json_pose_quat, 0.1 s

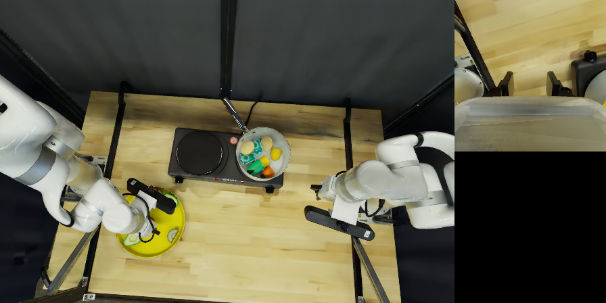R -45 -303 201, 0 0 -100, 26 96 0, 46. L -153 280 44, 1 1 -100, 42 91 1, 41. Camera -204 3 1084, 31 1 -95, 7 -100 1
{"right": {"position": [-0.045, -0.303, 0.201], "rotation": [0.001, -0.133, -0.991, 0.000], "gripper": 0.046}, "left": {"position": [-0.153, 0.280, 0.044], "rotation": [0.002, 0.215, 0.977, 0.004], "gripper": 0.041}}

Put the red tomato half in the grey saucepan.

{"left": {"position": [-0.154, 0.279, 0.053], "rotation": [0.002, 0.216, 0.976, 0.000], "gripper": 0.033}}
